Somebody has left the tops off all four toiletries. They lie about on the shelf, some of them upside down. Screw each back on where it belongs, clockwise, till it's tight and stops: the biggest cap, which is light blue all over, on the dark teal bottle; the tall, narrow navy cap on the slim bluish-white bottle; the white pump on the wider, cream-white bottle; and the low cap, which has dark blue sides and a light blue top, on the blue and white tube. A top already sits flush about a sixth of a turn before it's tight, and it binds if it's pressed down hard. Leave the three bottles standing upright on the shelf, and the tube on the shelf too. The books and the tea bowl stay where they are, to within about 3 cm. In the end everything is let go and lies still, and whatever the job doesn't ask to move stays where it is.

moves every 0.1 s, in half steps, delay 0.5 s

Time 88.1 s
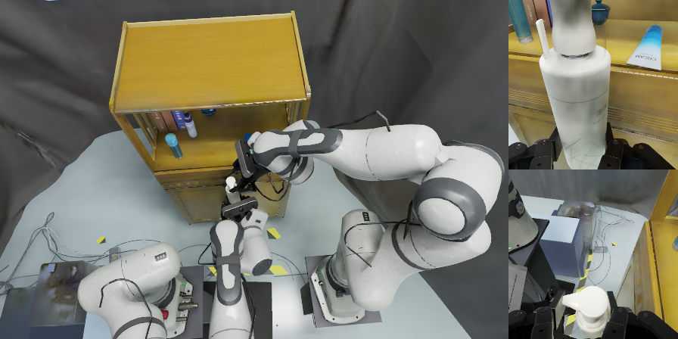C563 R477741358430569485478498598050e592628304 L476777363470544585594500533046e470688214

R503500503514476464500
R501498504519470460500
R503498505523458459500
R504498507525448459500
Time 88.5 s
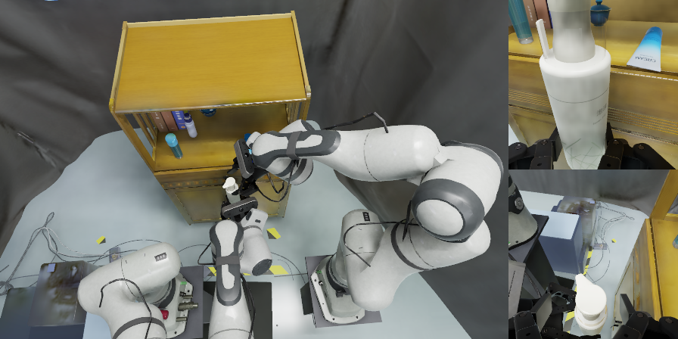C563 R477742358434574486476496597080e589627303 L476777363470544585594500533046e469688214

R506498508526438464500
R506498508530430467500
R505498505528426472500
R505496505525424476500
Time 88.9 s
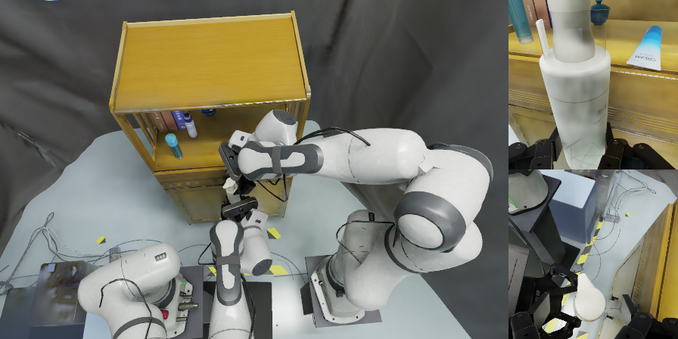C563 R477742358455588485456493590080e581625299 L476777363470544585594500533046e470688214

R502496507517436484500
R504496507514450487500
R503498505508472494500
R502498501505488497500
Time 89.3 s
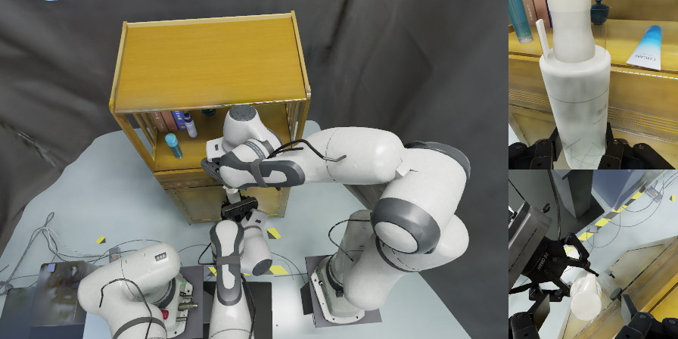C563 R477742359485598491418493556080e572624299 L476777363470544585594500533046e470688214

hold
hold
hold
hold
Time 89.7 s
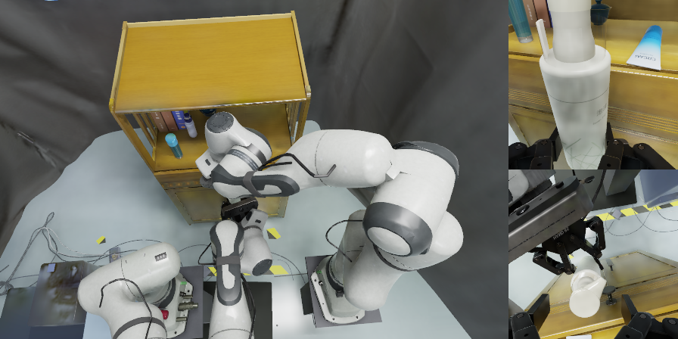C563 R477742359498600500401498516080e568625299 L476777363470544585594500533046e470688214

hold
hold
hold
hold
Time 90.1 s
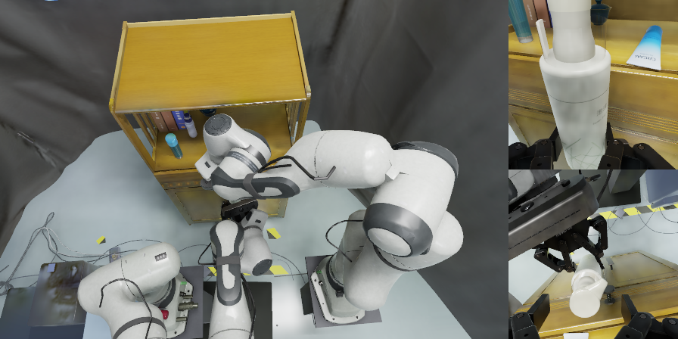C563 R477742359499600501401499513080e568624298 L476777363470544585594500533046e470688214

hold
R502500501498526499500
R502504501498554499500
R498506499500564500500
R494510498500562500500
R496512499500534500460
R499512502500508500460
R499512502500500500460
